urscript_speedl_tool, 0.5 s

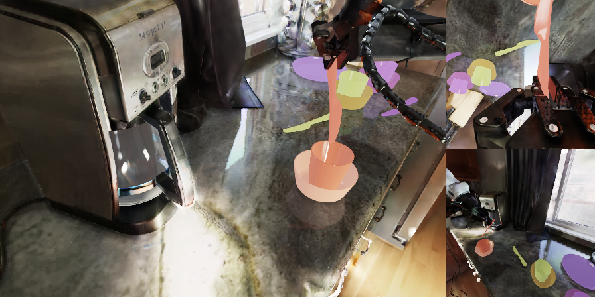R 197 189 505, -3 80 59, -100 0 -6, 19. Camera 424, 1 60 80, 100 -1 0

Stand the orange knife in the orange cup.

speedl(in_tool([0.108, 0.001, 0.027, -0.01, -0.39, 0.00]), a=5)
rq_move(255)
